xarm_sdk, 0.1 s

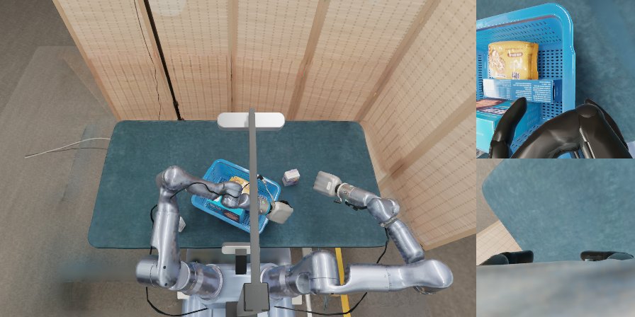R 367 -364 221, 2 -41 -91, 46 81 -36, 52, tips -21 90 122, -34 133 136, -34 78 85, -47 79 69, -62 78 62. L 312 -135 155, 43 24 -87, -38 -83 -42, 62, tips 24 86 125, 39 138 134, 37 79 83, 48 81 66, 63 81 57. Camera -105 22 1256, 51 0 -86, 2 -100 2
right.set_servo_cartesian([366.9, -364.0, 221.4, -158.4, 11.7, 155.0])
right.set_gripper_position(445)
right.move_thumb(-21.0, 90.0, 122.1)
right.move_index(-34.0, 133.5, 136.2)
right.move_middle(-34.4, 78.0, 85.5)
right.move_ring(-46.5, 79.2, 69.4)
right.move_little(-62.0, 78.4, 62.0)
left.set_servo_cartesian([311.9, -135.1, 154.6, -154.3, -15.2, -31.9])
left.set_gripper_position(533)
left.move_thumb(24.0, 86.4, 125.1)
left.move_index(39.2, 137.8, 134.5)
left.move_middle(37.4, 79.0, 83.2)
left.move_ring(47.7, 81.0, 65.6)
left.move_little(63.1, 81.5, 56.9)

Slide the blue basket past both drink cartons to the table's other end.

right.set_servo_cartesian([366.9, -364.0, 221.4, -158.5, 11.6, 155.0])
right.set_gripper_position(495)
right.move_index(-34.0, 133.2, 136.2)
left.set_servo_cartesian([313.1, -135.3, 149.6, -154.4, -15.4, -31.9])
left.set_gripper_position(507)
left.move_thumb(24.1, 85.8, 125.6)
left.move_index(39.2, 138.5, 134.5)
